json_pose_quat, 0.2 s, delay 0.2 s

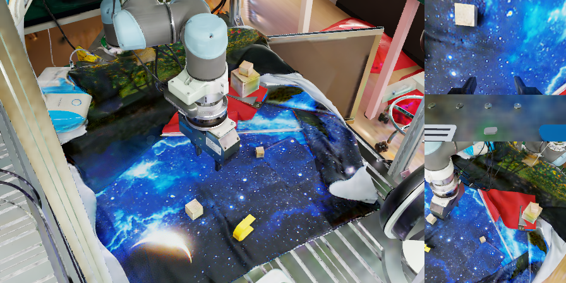R 596 -38 83, 0 0 -100, -97 -23 0, 55. Camera 1196 -382 930, -57 34 -75, 51 86 0
{"arm": {"position": [0.596, -0.038, 0.083], "rotation": [0.001, -0.783, 0.622, 0.000], "gripper": 0.055}}

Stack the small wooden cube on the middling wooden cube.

{"arm": {"position": [0.660, -0.115, 0.057], "rotation": [0.001, -0.755, 0.656, 0.000]}}
